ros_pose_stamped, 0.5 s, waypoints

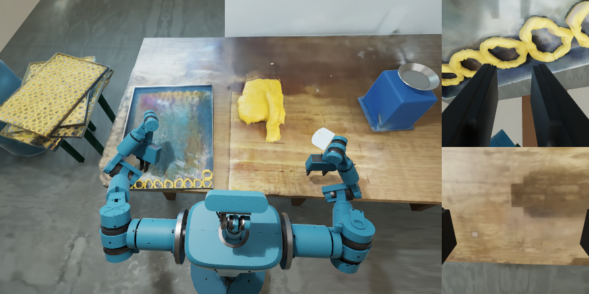R 378 -422 86, 0 -1 -100, 3 -100 1, 72. L 364 452 91, -50 23 -84, -41 -91 -1, 19. Camera -148 23 1215, 50 3 -86, 4 -100 -1
right_pose: {position: {x: 0.3780, y: -0.4216, z: 0.0861}, orientation: {x: 1.000, y: 0.015, z: -0.002, w: 0.003}}
right_gripper: {position: 0.0720}
left_pose: {position: {x: 0.3640, y: 0.4520, z: 0.0908}, orientation: {x: -0.937, y: 0.198, z: 0.279, w: 0.065}}
left_gripper: {position: 0.0188}

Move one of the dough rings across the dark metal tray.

right_pose: {position: {x: 0.3762, y: -0.4207, z: 0.0851}, orientation: {x: 1.000, y: 0.014, z: -0.002, w: 0.004}}
left_pose: {position: {x: 0.3575, y: 0.4529, z: 0.0807}, orientation: {x: -0.935, y: 0.207, z: 0.281, w: 0.063}}
left_gripper: {position: 0.0178}
